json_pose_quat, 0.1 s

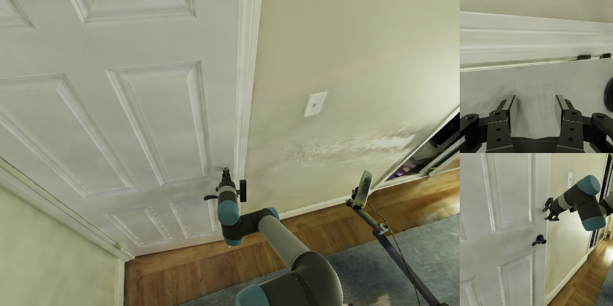R 746 49 259, 84 -25 -48, -46 14 -88, 40. Camera 217 218 1117, 59 -21 -78, -33 -94 0
{"arm": {"position": [0.746, 0.049, 0.259], "rotation": [0.306, -0.514, 0.689, -0.410], "gripper": 0.040}}

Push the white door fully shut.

{"arm": {"position": [0.771, 0.044, 0.260], "rotation": [0.316, -0.511, 0.680, -0.420]}}
